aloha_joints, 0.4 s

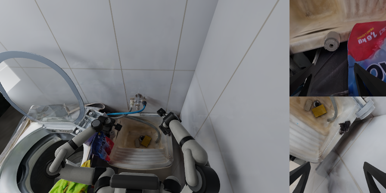R joints -149 35 -127 -97 110 48 -22, 361 -182 303, 32 -2 -95, 60 -77 22, 89. L joints 42 113 78 -132 22 22 -88, 403 256 156, 5 4 -100, -96 29 -3, 63. Camera -91 -49 1108, 66 4 -75, 4 -100 -1
[0.739, 1.970, 1.357, -2.304, 0.380, 0.386, -1.533, 0.70, -2.593, 0.617, -2.212, -1.695, 1.921, 0.842, -0.378, 0.99]

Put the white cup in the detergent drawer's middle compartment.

[0.764, 2.264, 1.273, -2.306, 0.524, 0.723, -1.342, 0.71, -2.593, 0.617, -2.212, -1.695, 1.921, 0.842, -0.378, 0.99]
